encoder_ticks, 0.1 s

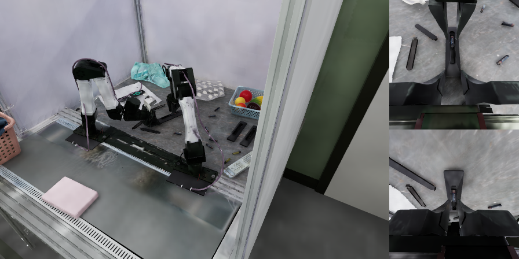R joints 40 131 112 -66 3 68, 334 -5 44, 9 -1 -100, -49 -87 -3, 20. L joints -60 98 16 57 -28 -12, 236 47 18, 81 -46 -37, -49 -87 0, 44. Camera -712 -644 902, 70 33 -64, 43 -90 0
2504,3542,3318,1292,2086,2825,20,1365,3165,2230,2696,1734,1912,44

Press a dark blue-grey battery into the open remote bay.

2502,3525,3322,1286,2077,2824,0,1365,3165,2230,2696,1734,1912,0
